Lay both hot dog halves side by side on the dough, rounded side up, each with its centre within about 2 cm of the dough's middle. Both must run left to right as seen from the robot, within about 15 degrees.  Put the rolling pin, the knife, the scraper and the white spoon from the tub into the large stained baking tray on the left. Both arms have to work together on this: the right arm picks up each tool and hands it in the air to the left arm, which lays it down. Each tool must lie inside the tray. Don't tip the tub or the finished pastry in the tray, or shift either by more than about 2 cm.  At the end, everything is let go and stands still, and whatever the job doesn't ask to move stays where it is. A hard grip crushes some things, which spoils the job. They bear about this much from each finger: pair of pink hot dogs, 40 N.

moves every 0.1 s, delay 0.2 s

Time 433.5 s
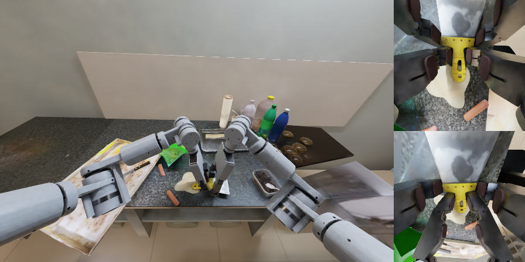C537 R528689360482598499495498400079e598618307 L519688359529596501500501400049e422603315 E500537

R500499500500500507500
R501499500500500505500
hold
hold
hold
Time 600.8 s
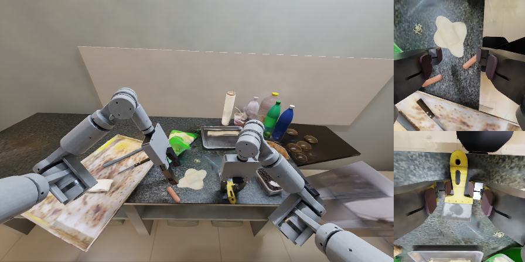C537 R553680351500600505400500502052e599621303 L478655360534594500499500400101e387596321 E500537

hold
hold
R500501500
R500502500
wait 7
R500501500
R500502500
hold
R501501499
hold
hold
R500501500500500500493
R500501500500500500493
R500501499500500500496
R499501500500500500492
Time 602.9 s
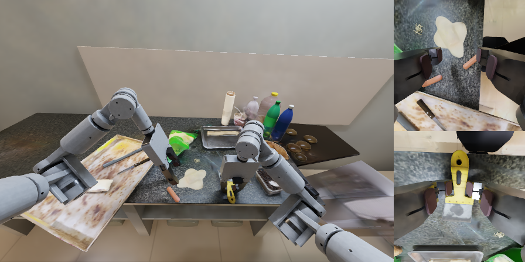C537 R553680351500600505400500502045e599621303 L478655360534594500499500400101e387596321 E500537

R499501500500500500506
hold
hold
hold
hold
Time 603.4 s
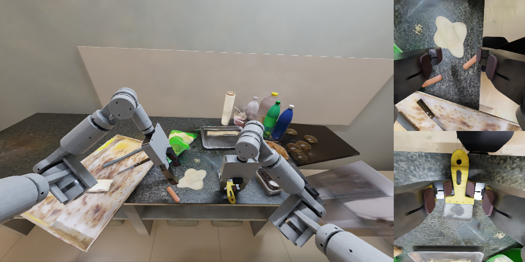C537 R553680351500600505400500502039e599621302 L478655360534594500499500400101e387596321 E500537

hold
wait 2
R501501500500500500493
R500501500500500500493
R500502500500500500507
hold
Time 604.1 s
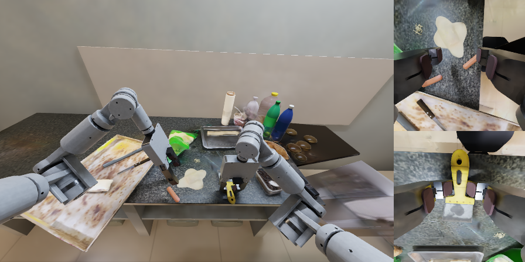C537 R553680351500600505400500502030e599621302 L478655360534594500499500400101e387596321 E500537

hold
R500501500500500500507
hold
R500501500500500500506
hold
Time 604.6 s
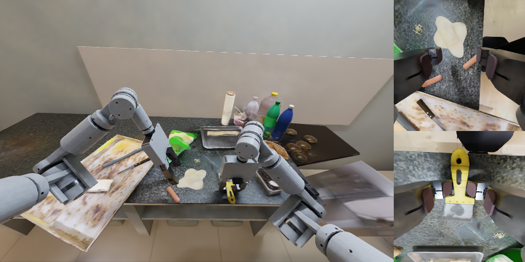C537 R553681351500600505400499502031e599622302 L478655360534594500499500400101e387596321 E500537

hold
hold
hold
hold
hold
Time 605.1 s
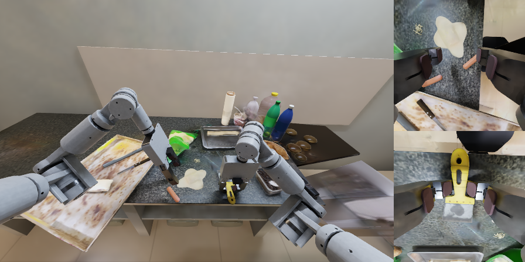C537 R553681351500600505400499502032e599622302 L478655360534594500499500400101e387596321 E500537

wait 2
R500500500500500500494
R500501500500500500494
hold
R501501500
hold
R500501500500500500506
hold
